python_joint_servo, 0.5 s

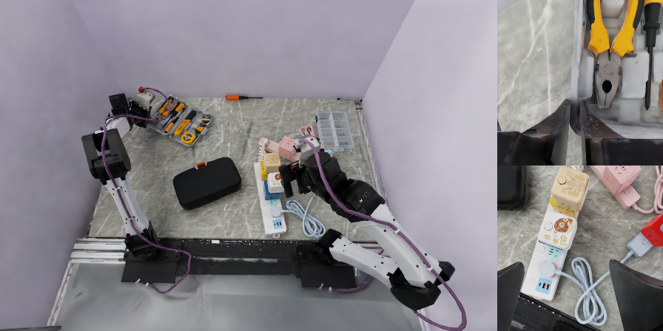R joints 44 45 62 -54 14 10, 183 -175 262, 72 37 -59, 46 -89 1, 88. L joints 17 128 93 -6 25 37, 570 430 61, 78 -20 -59, -40 -89 -23, 11. Camera -192 -40 976, 50 1 -87, 2 -100 0
right.servo_j([0.765, 0.787, 1.074, -0.942, 0.240, 0.173])
right.gripper.move(0.088)
left.servo_j([0.302, 2.238, 1.630, -0.111, 0.432, 0.644])
left.gripper.move(0.011)

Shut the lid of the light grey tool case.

left.servo_j([0.337, 2.227, 1.618, 0.040, 0.440, 0.862])
left.gripper.move(0.000)
